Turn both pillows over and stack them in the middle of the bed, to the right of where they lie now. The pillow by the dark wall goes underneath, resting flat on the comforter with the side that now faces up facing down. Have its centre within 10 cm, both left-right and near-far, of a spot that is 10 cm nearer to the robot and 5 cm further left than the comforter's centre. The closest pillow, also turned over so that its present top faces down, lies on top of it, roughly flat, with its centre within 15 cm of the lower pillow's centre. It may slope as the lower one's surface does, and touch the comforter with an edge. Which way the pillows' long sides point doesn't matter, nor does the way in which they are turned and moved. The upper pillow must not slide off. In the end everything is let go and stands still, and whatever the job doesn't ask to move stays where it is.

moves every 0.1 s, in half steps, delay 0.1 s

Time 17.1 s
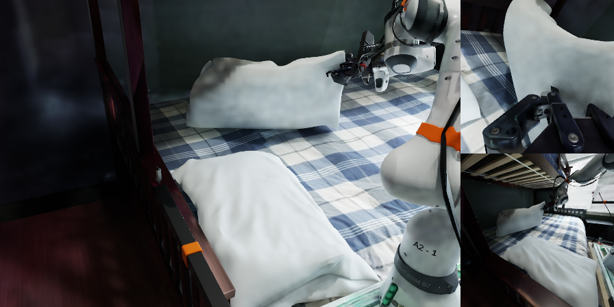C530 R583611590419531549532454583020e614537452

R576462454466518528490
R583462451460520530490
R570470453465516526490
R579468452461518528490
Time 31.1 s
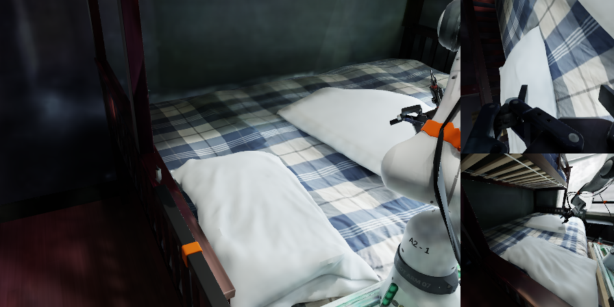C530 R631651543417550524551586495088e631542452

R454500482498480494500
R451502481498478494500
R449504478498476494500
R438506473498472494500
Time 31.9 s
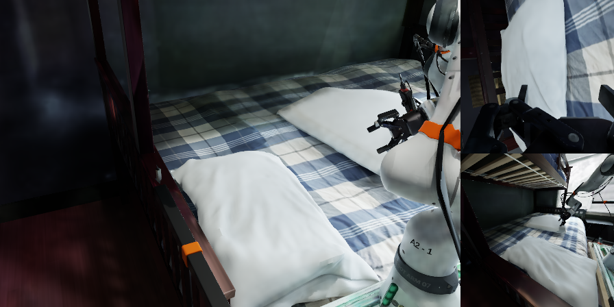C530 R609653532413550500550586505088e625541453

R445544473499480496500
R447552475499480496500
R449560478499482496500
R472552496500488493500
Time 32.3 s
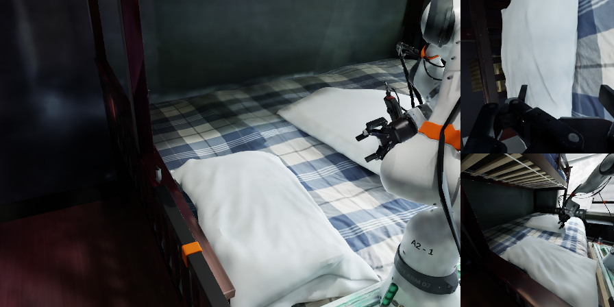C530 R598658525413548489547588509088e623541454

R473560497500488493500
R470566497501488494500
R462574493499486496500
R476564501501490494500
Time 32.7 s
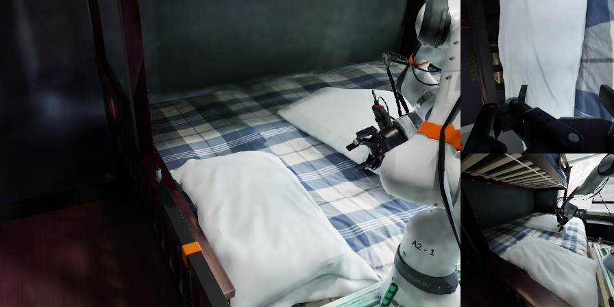C530 R590664519413547483546588511088e621542456

R472566499501488494500
R469568498501486494500
R464572494501486494500
R472564503501488494500
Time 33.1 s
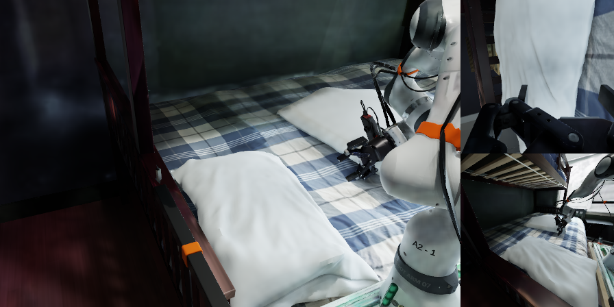C530 R583671515414545477544589513088e620545460

R476562505501490494500
R483556510502490493500
R487552512502492493500
R489548513502492493500
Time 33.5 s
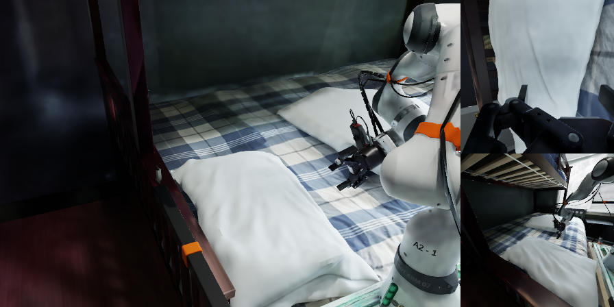C530 R577676511415544472542590514088e619548463

R493544515502494493500
R499542518502496493500
R500540520502496493500
R501538522502496493500
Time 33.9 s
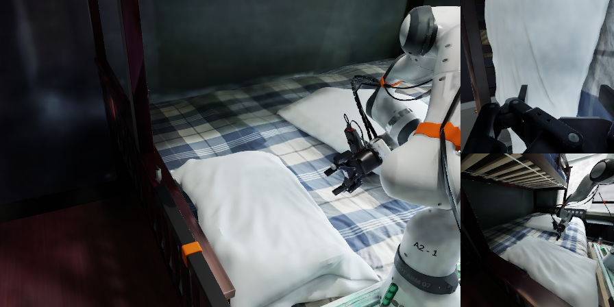C530 R574679509416544469541590515088e618549464

R501538522502496493500
R501538522502496493500
R505534524504498492500
R507532527504498492500
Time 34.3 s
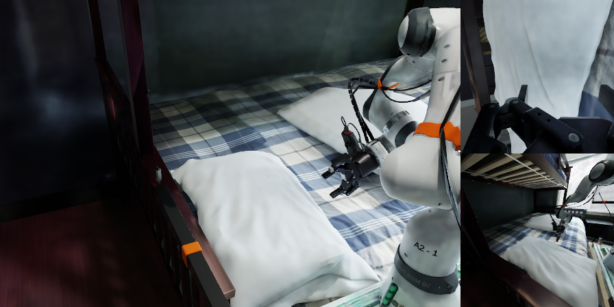C530 R572680508416543467541590515088e617550465

R511528529504500492500
R513526531504500492500
R514526529504500492500
R514526529504500492500
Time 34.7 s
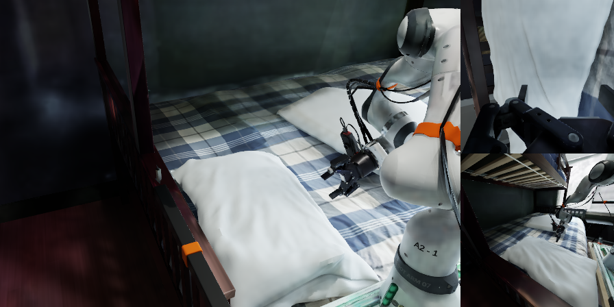C530 R572681508416544468542590516088e617551466

R510522527504498495500
R508516521
R506512515
R503506508
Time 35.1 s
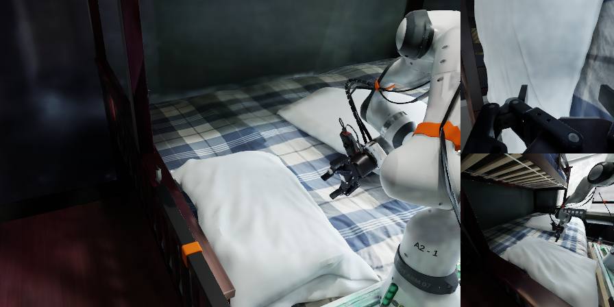C530 R573683511418547468543588517088e617552467

R502502503
hold
R500494497
R499494496
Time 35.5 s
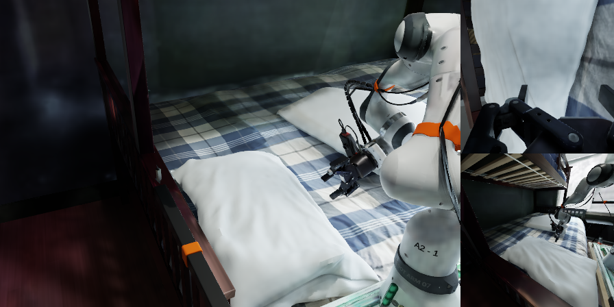C530 R574685512418547468544588518088e617553468

R499494496
R499494496
R499494496
R499494496
R499494496
R499494496
R500494497
R500496497
R500496497
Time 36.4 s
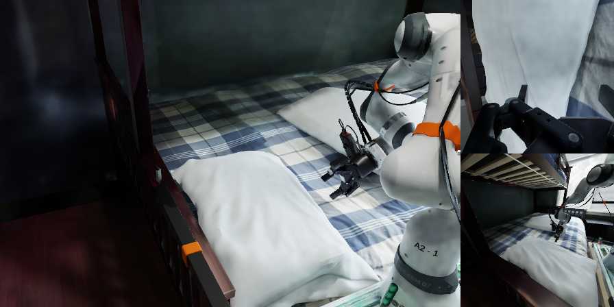C530 R574684512418547468543588518088e617553468

R499496498
R499496498
R499496498
hold
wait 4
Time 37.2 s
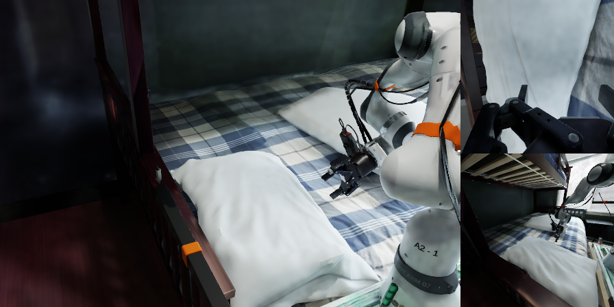C530 R574684511418547467543588517088e617552467

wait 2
R501508502
R501514502
R501520502
R501526502
R502530503
R501534504
R502540506
R502542506
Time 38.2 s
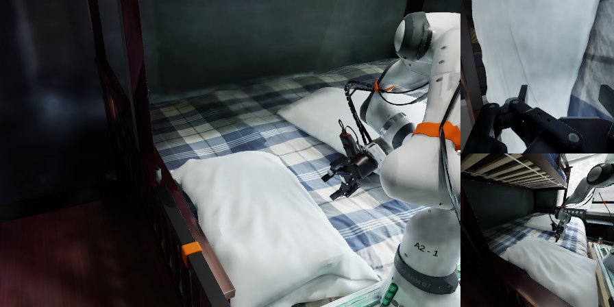C530 R574685510418546467543589516088e617553468

R502544509
R501542512
R502542513
R502542516
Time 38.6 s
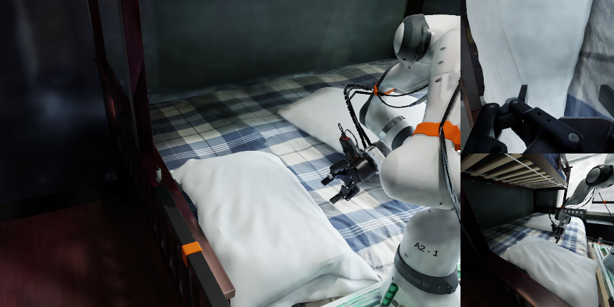C530 R574687509418547467544588515088e617554468

R502548516
R502552516
R500500500500500500500
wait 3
R478500491500498500500
R459500481500494500500
R431500471
R412502465
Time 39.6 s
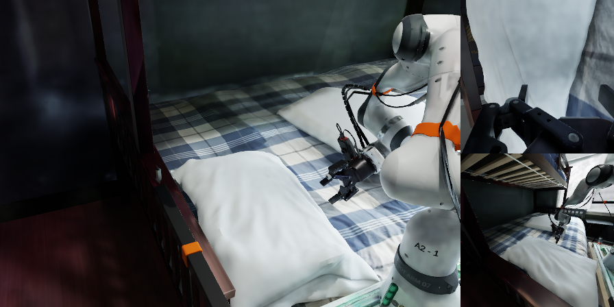C530 R570687507419546464543589516088e615553468

R428502476
R427502479
R426502477503506500500
R437502482503508500500
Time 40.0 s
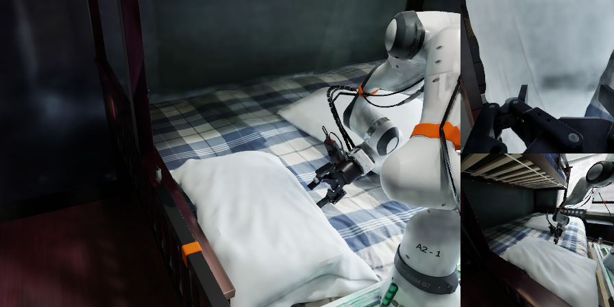C530 R561687503420547462544588517088e611552468

R421502474501506502500
R414502471
R424502474
R427502475
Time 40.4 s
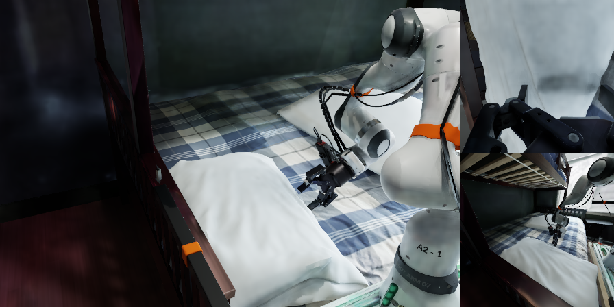C530 R551687499420547463544588516088e608550467

R435502479
R440502479
R446502480
R450502482
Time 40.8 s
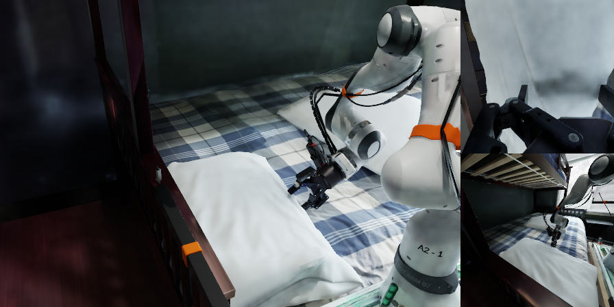C530 R545687497420547463544588516088e605549466

R455502483
R458502486
R459502485
R458502484
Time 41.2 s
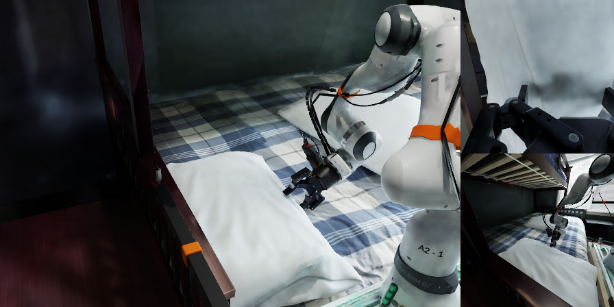C530 R542687496420547464545588516088e604549466

R456500480
R459500481
R461500481
R466500481
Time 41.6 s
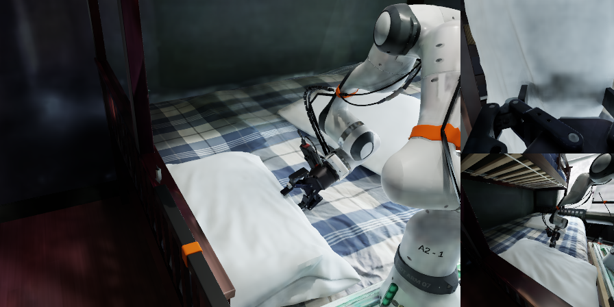C530 R540687496420548465545588516088e603548466

R469500481
R470500480
R471500481
R471500481
R471500481
R471500481
R471500481501500504460
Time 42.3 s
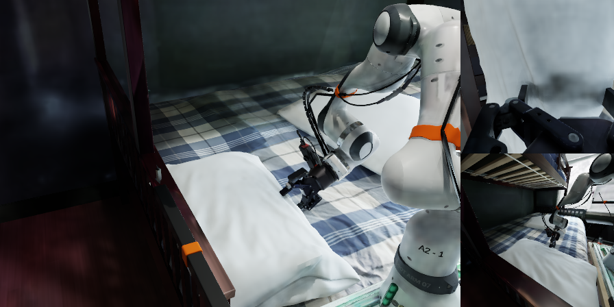C530 R540687496420548465545588516088e603548466

R471500481501500504460
R471500481501500504460
R471504477498500504460
R473508473498498504460
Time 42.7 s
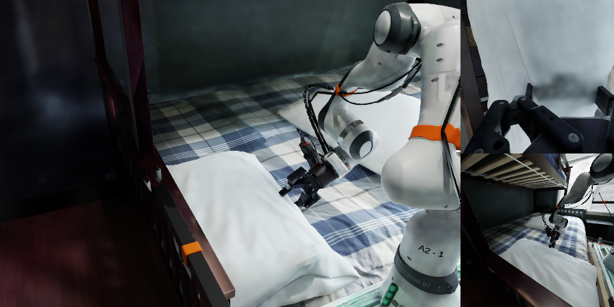C530 R540686498419548466545588517067e603548465

R472514469498498504460
R471516467497498502460
R467516465497496502460
R464514464497496502460
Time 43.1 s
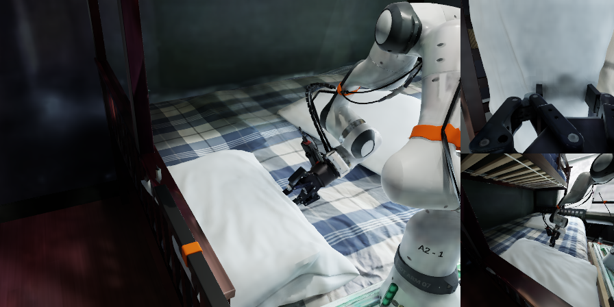C530 R541685498419548467545588516053e603547465

R464514464497496502460
R464514464497496502460
R464514464497496502460
R464514464
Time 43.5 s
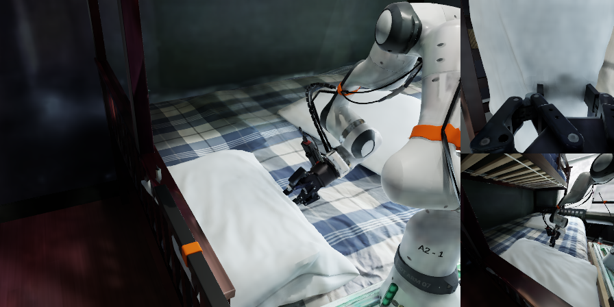C530 R541685498419548467545588516052e604547465

R464514464
R464514464
R464514464
R467490465496496511490
R468464467493496520490
R473442467493496528490
R475426469491496532460
R487414475494496529460
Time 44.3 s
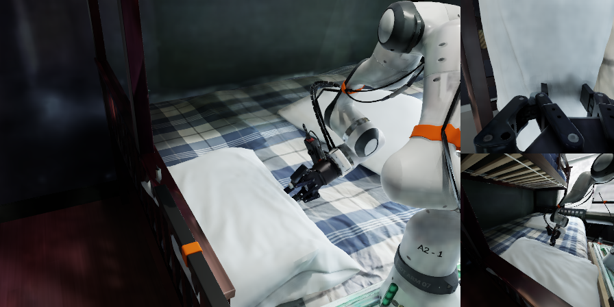C530 R541679498415541467539591513037e605546463

R499406481496496525463
R520400490499498516469
R544398505504500505474
R570392521505504496479
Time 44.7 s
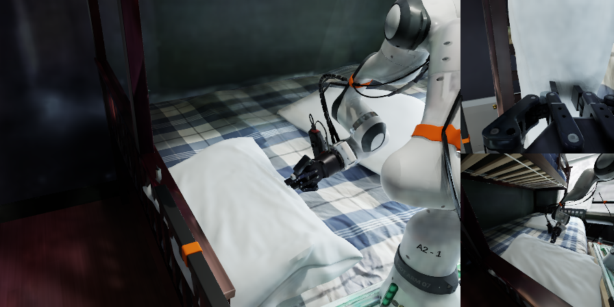C530 R541668496412532464530595512020e607542459

R585382532505506494481
R567404527504506495481
R543432518502506499482
R519458506
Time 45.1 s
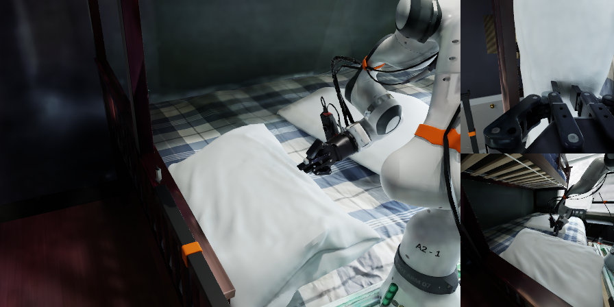C530 R552656501414538467535593515019e608536451

R503474498496504505490
R499480498498502507490
R498480501498502507490
R497480502498502507490
